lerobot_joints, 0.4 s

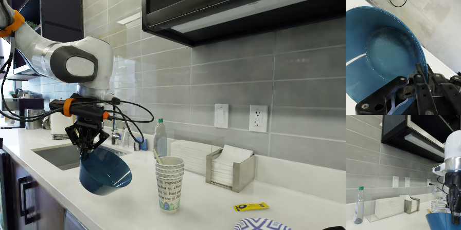R joints 7 -27 13 -150 22 123 -32, 349 180 162, -6 21 -98, -63 75 20, 4. Camera 83 -418 341, 75 66 -9, 66 -75 1
{"j1.pos": 6.9, "j2.pos": -27.2, "j3.pos": 13.3, "j4.pos": -150.3, "j5.pos": 22.1, "j6.pos": 123.1, "j7.pos": -31.6, "grip.pos": 4}

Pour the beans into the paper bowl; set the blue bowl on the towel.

{"j1.pos": 7.8, "j2.pos": -18.8, "j3.pos": 22.4, "j4.pos": -146.2, "j5.pos": 14.2, "j6.pos": 133.7, "j7.pos": -26.2, "grip.pos": 0}
